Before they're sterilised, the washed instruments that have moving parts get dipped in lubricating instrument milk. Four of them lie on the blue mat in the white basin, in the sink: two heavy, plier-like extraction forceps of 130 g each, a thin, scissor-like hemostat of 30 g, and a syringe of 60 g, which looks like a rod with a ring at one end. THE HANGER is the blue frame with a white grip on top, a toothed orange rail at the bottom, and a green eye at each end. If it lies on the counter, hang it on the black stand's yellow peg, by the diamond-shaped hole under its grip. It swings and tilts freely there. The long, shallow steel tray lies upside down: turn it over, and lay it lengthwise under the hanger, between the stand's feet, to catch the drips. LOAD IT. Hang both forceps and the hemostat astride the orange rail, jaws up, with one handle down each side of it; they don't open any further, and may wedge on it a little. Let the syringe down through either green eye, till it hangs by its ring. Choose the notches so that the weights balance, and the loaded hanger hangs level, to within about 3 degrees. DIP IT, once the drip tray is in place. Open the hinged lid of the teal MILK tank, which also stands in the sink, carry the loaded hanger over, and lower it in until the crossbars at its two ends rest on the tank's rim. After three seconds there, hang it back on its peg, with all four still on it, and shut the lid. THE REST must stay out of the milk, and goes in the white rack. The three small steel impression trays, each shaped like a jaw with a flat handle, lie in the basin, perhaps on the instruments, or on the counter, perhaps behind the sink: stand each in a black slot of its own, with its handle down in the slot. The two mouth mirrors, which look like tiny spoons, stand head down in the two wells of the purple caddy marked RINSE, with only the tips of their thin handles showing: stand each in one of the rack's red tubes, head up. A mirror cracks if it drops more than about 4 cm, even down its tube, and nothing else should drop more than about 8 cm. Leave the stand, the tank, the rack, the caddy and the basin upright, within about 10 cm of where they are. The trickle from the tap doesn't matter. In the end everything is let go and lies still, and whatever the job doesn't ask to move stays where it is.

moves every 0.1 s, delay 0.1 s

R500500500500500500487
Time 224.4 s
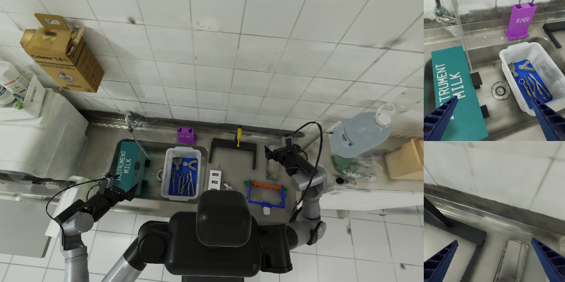C569 R579750345478559578597502526104e607751249 L401751300536558574592495460104e397710188

R500500500500500500487
R500500500500500500492
hold
hold
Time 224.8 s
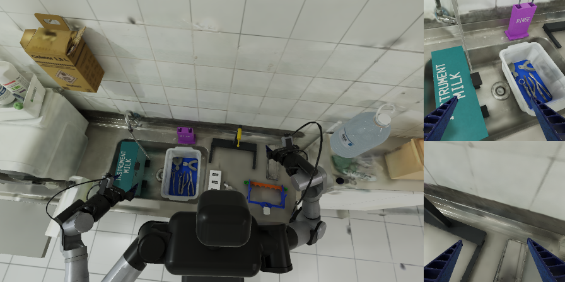C569 R579750345478559578597502526091e607751249 L401751300536558574592495460104e397710188

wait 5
R497503500498500500500e501498501
R491511498494499501500e506492503
R484522495489499502500e511485505
R482534490483501501500e514478507
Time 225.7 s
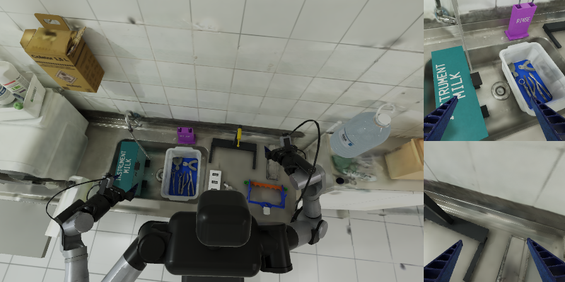C569 R576755344476565573596506526091e609747250 L401751300536558574592495460104e397710188

R486543483478503500500e516472509
R495550475475507498500e517468508
R508553468474511496500e516466506
R518550463475513494500e514467504
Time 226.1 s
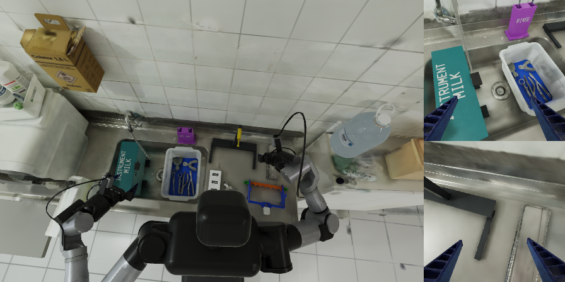C569 R574774334484586549599512512091e615735253 L401751300536558574592495460104e397710188

R527543462477516493500e512468502
R530534464481516492500e509472501
R527524471486513493500e506479499
R518513481492508496500e504487499
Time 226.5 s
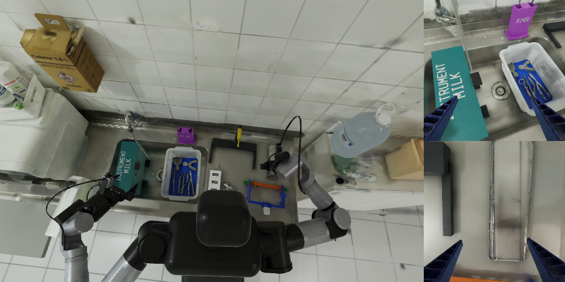C569 R585789320501597525599502488091e619725254 L401751300536558574592495460104e397710188

R508505493497503498500e502494499
R502501498
hold
hold
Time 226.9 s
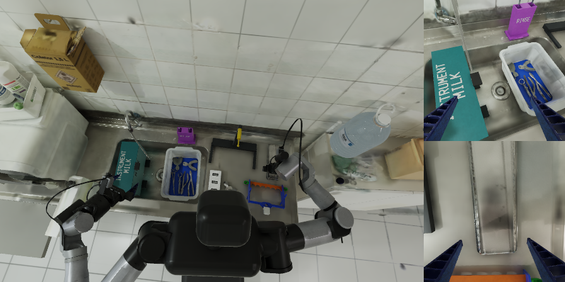C569 R587790318504598522599500485091e620722253 L401751300536558574592495460104e397710188

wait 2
R500502502
R500504502
R500506502
R500505501
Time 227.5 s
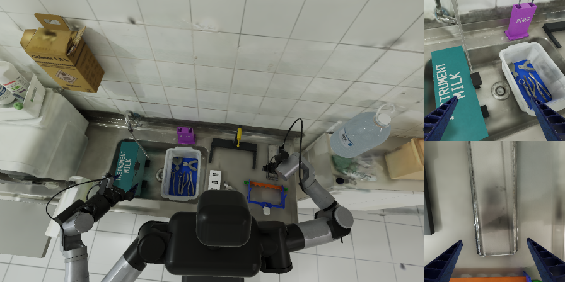C569 R587791319504597522599500485091e620723254 L401751300536558574592495460104e397710188

R501505501500499500500
R501506502
R501507501
R500506500e500498500
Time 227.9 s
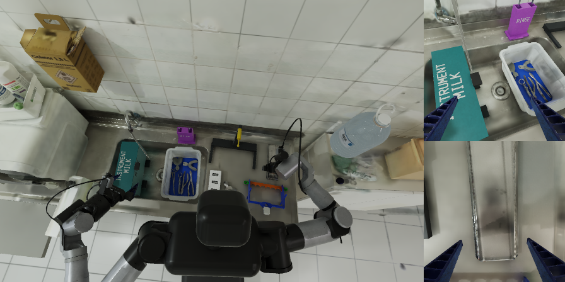C569 R587793319504597523599500486091e620723254 L401751300536558574592495460104e397710188

R500506500499499501500e501498500
R501505501
R501506501
R500505501
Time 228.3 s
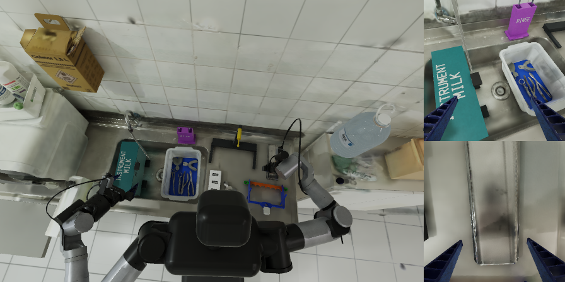C569 R588795320503598522599500487091e620724254 L401751300536558574592495460104e397710188

R500505501
R500506501
R500507500
R500505500
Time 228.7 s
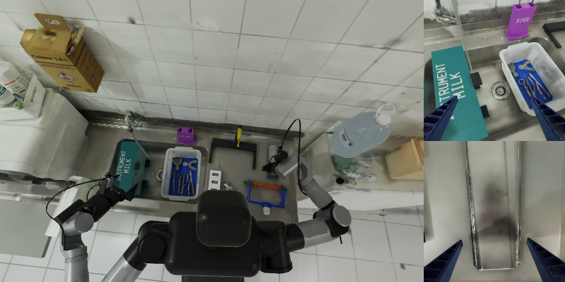C569 R588797320503598522599500487091e619725254 L401751300536558574592495460104e397710188

R500506500
R500507500
R500507500
R500500500
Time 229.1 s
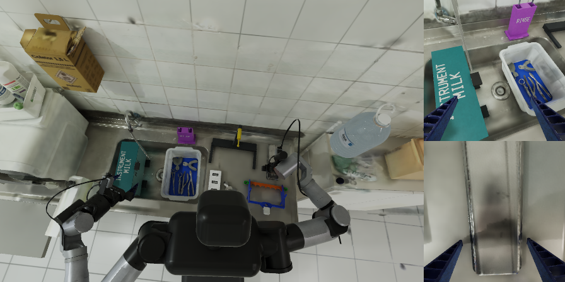C569 R588798321503597522599500487090e619725254 L401751300536558574592495460104e397710188

R500500500
hold
hold
R500501499500500500460
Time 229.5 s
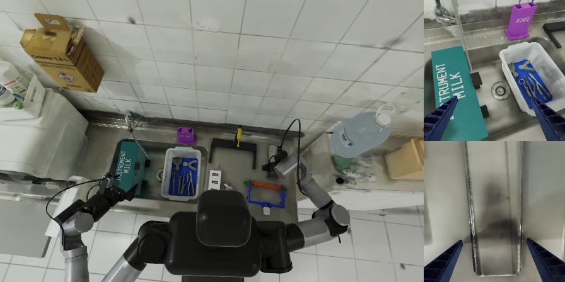C569 R587798321502598522599501487090e619726255 L401751300536558574592495460104e397710188

R500501499500500500460
R500501499500500500460
R500500500500500500460
R500500500500500500460
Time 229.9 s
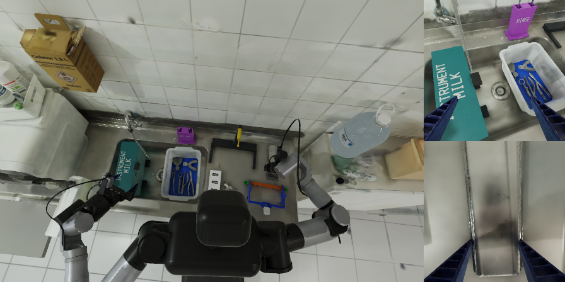C569 R588798321503598522599500487064e619725255 L401751300536558574592495460104e397710188

R500500500500500500460
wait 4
R500484500
R500467500
R501456504
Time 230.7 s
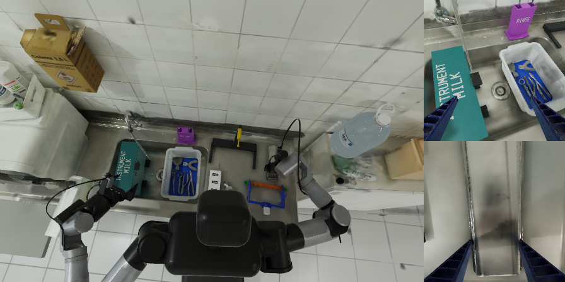C569 R587793320502598521599501487064e619723255 L401751300536558574592495460104e397710188

R500457503
R500457503
R501457503e503470503
R501473503e502477501
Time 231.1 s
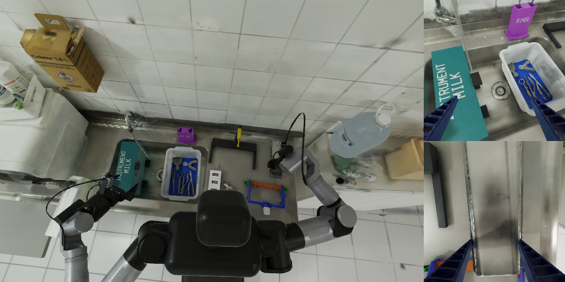C569 R587776320502598521599501487064e620715256 L401751300536558574592495460104e397710188

R502491503
hold
hold
hold
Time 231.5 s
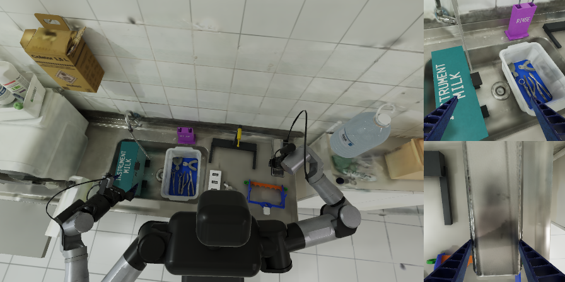C569 R587774321503598522599500487064e620712257 L401751300536558574592495460104e397710188

R488496506502499504490e499502502
R454485517505496516490e496510510
R413464529508492531490e490519521
R384436533511487542490e483523531
R375408525512484548490e477524537
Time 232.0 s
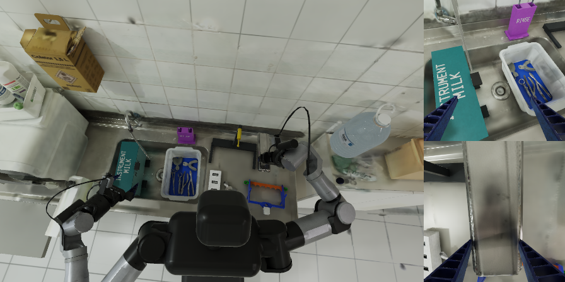C569 R555760329461588528592540500064e616718265 L401751300536558574592495460104e397710188

R383388510510482549490e472521539
R405382496509482546490e471515537
R430391488508484538460e474510530
R466433489504490522460e483504518
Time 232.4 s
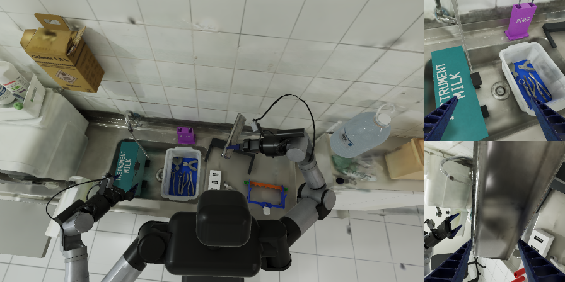C569 R515715328412543519546585524064e607724277 L401751300536558574592495460104e397710188

R488474495502496509460e493502507
R498494500
hold
hold
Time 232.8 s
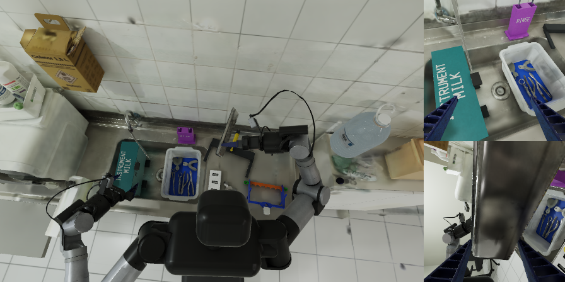C569 R512708327408535516539588527064e604725280 L401751300536558574592495460104e397710188

hold
L501500502500500499500e500502501
L504499506501499496500e498507502
L509499512503497491500e497515504
L513498519505496486500e496523507
L519496525505496482500e494529511
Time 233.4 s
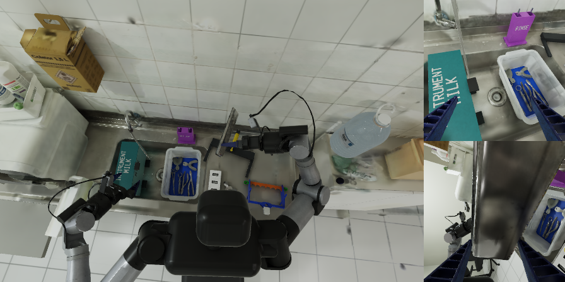C569 R511708327408535516538588527064e604725281 L404751305540550577592485463104e395716190

L524493530505496478500e493534516
L530490533505497475500e494538521
L535487536505498472500e495541526
L541483538504500470500e496541532
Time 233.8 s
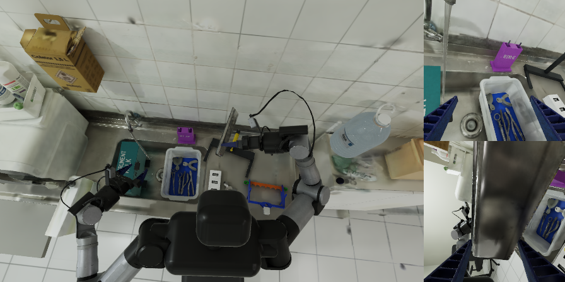C569 R511708327408535516538588527064e604725281 L416747318550528582583455465104e393731199

L548479538503503469500e497541538
L554474536502506469500e499539543
L559469533500509469500e501536548
L563466529499511470500e503531552
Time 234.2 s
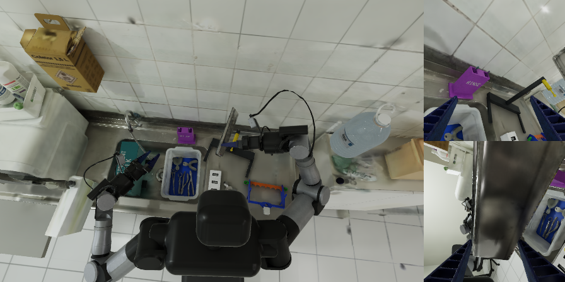C569 R511708327408535516538588527064e604725281 L438736333562501578551424460104e392746215

L566463524498513472500e505526554
L568461517496515474500e508521555
L568460511495517477500e510516555
L567461504495518481500e511510554
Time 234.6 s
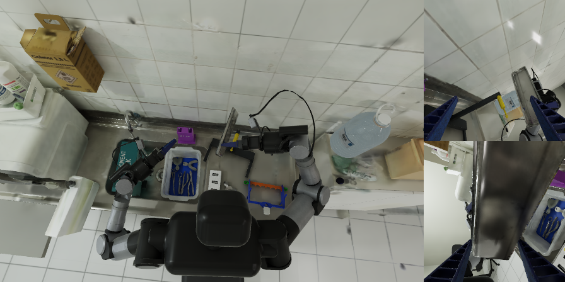C569 R511708327408535516538588527064e604725281 L465721341573478565510410459104e395755237

L563464499495517484500e512505550
L559467494495516487500e512501545
L552471490496515490500e512498540
L544476489496513492500e511497533
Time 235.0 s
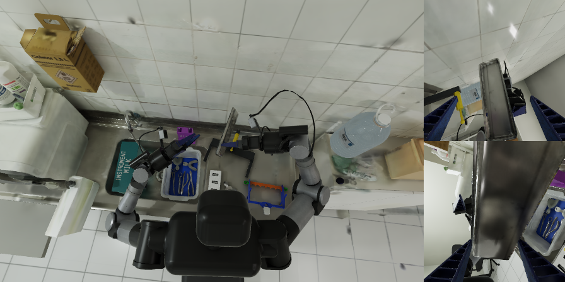C569 R511708327408535516538588527064e604725281 L489707339581467548482408466104e399757255

L536482490496511494500e509496527
L526487492498508497500e507496520
L515492495498505498500e504498512
L506497499e502499504
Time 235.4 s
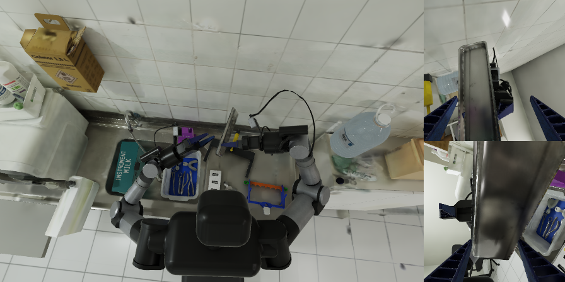C569 R511708327408535516538588527064e604725281 L500701336584464540473408473104e402756264

hold
hold
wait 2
L501502502e501500502
L503505506500503502500e504499508
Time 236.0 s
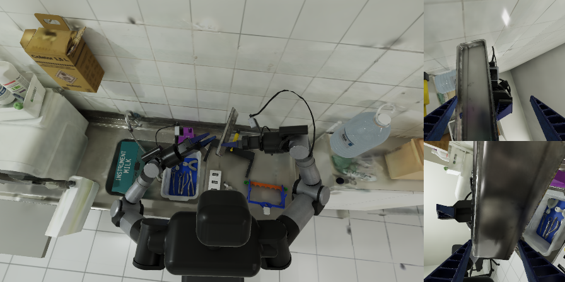C569 R511708327408535516538588527064e604725281 L501701336584464540473408473104e403755266

L507508510499506504500e507496516
L508508514498509505500e510493523
L510507514498512506500e514491528
L510505514499513506500e517488532
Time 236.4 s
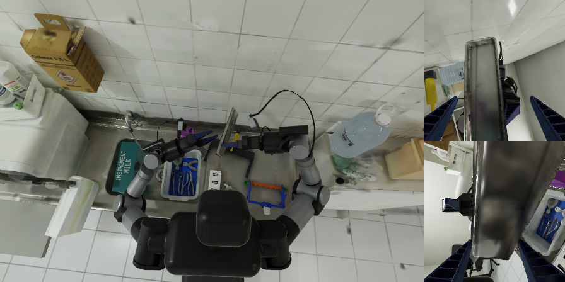C569 R511708327408535516538588527064e604725281 L504704340590470531476405478104e406753272

L508500511499515504500e518485532
L506496506499516503500e518483531
L504493502500515502500e518481529
L503490498501514501500e517482525
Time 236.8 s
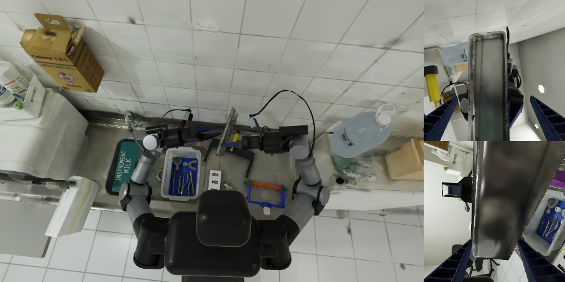C569 R511708327408535516538588527064e604725281 L507704342597476507477404485104e414746285

L501490496501513500500e516483521
L500490496500510500500e512486515
L499494498500506500500e507491509
L499497499e503497503
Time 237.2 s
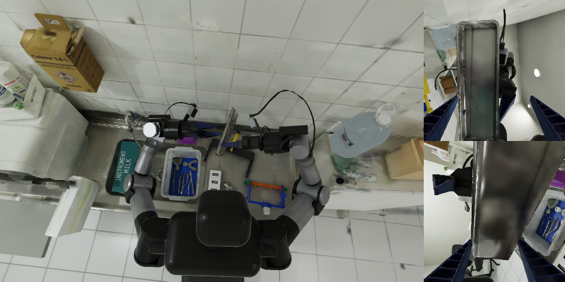C569 R511708327408535516538588527064e604725281 L508700340597476492476404487104e418741292

hold
hold
hold
hold
L503499500500500500480
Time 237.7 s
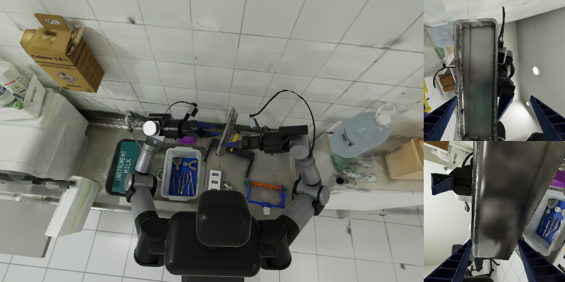C569 R511708327408535516538588527064e604725281 L508700340597476492475404488104e419741293

L506498499500499500480
L506498499500499500489
L506500497500500500478
L506500498500500501479
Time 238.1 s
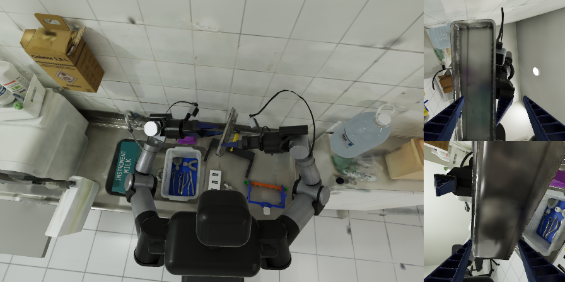C569 R511708327408535516538588527064e604725281 L510699340597476493475404487076e420741293

L505500498500501501488
L504499499
L504500500500500500480
L504500499500500500480
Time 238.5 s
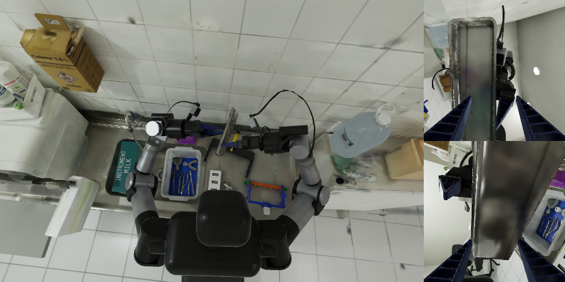C569 R511708327408535516538588527064e604725281 L511699340597476492476404487056e420740293

L504500499500500500488
L504500499
L504499498
L504499498
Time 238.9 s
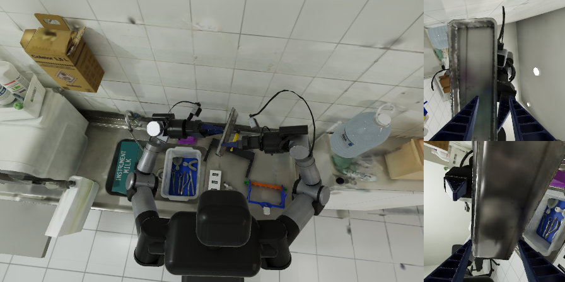C569 R511708327408535516538588527064e604725281 L512699340597476492475404487044e421741294

L504500498500500501480
L504500499500500501480
L504499499501500501489
L503499499
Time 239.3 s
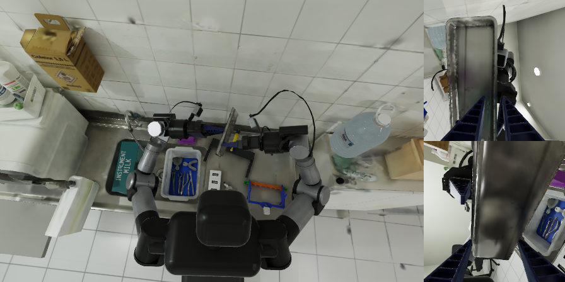C569 R511708327408535516538588527064e604725281 L514699340597477492476404487025e421740294

L503500499
L504500499
L503500499500500500475
L501500499500500500475
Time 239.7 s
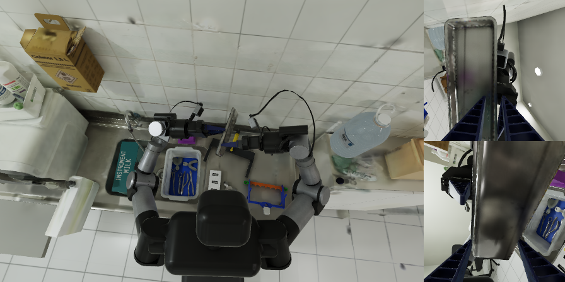C569 R511708327408535516538588527064e604725281 L515698340597477492476404486012e421740294

L501500499500500500488
hold
hold
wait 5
R500500500500500500517
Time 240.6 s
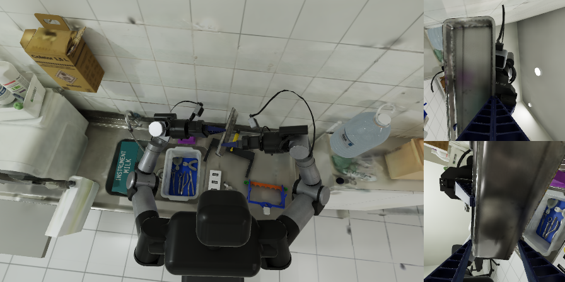C569 R512708327408535516539588527064e604725280 L515698340597477493476404486003e421740294

R500500500500500500517
R500500500500500500515
hold
hold
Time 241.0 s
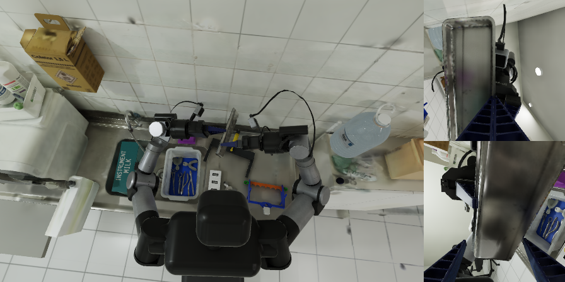C569 R511708327408535516538588527080e604725280 L515699339597477493477404486003e421740294

hold
hold
R508496499500500500490
R515493498500500500490
R517493500500501500494
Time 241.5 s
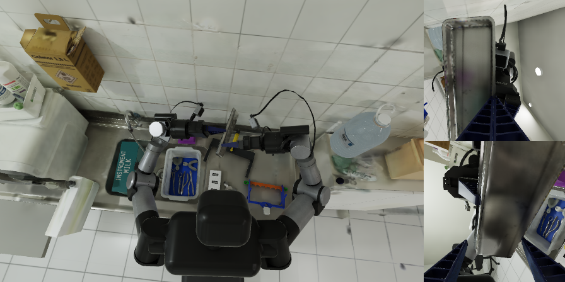C569 R514707326408535516538588528071e604725280 L515698339597477493477404486003e421740294

R514495500
R512496500
R510497500
R508498501
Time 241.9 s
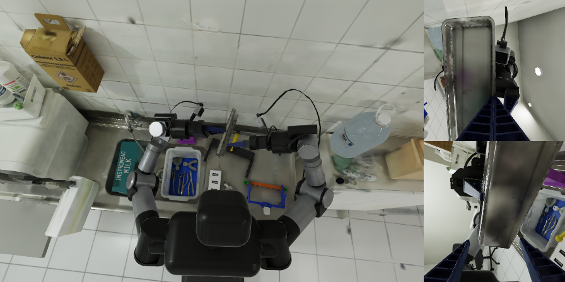C569 R518704326408535516538588528071e606723279 L515698339597477493477404486003e421740294

R507498501
R506498501
R506498500
R507498500
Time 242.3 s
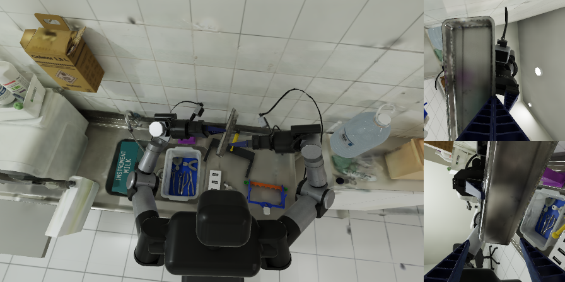C569 R520704326408535516538588528071e607723278 L515698339597477493477404486003e421740294

R505499501
R503500501
hold
hold
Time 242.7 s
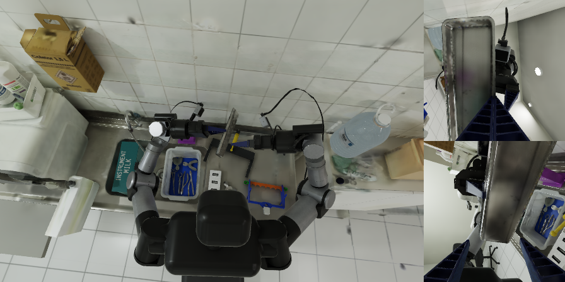C569 R522703326408535516538588527071e608721277 L515698339597477493476404486003e421740294

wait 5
R503511506499502495500e502496499
R512539519497509484500e507488495
R528567531496515473500e512480490
R544578533496517468500e513477487
R552569527496516470500e511478488
